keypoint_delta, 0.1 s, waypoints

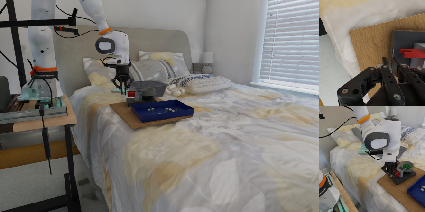R -213 237 1220, 1 100 3, 97 -2 23, 15. Camera 344, 0 25 97, 100 0 0

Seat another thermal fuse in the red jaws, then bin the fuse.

R502499501516500502487500495
